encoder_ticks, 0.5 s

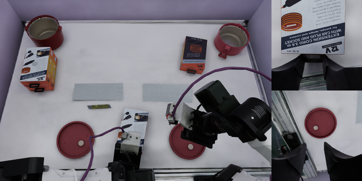R joints 36 65 70 -77 -14 -37, 146 -175 191, 8 36 -93, 97 -26 -1, 40. L joints -87 90 43 -29 -45 -71, 111 39 26, 71 -12 -69, -18 -98 -1, 38. Camera -2 28 854, 42 -3 -91, -3 -100 2
2453,2788,2842,1168,1892,1625,40,1057,3075,2541,1713,1532,1243,38

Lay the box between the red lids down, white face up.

2453,2788,2842,1168,1892,1625,39,1057,3070,2516,1722,1496,1253,58
